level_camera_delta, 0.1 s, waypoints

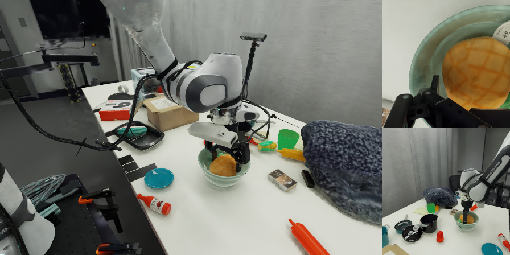R 114 409 453, 9 99 -7, -73 11 67, 88. Camera 470, 0 50 87, 100 0 0

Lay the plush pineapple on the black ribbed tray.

R495507499500499502501
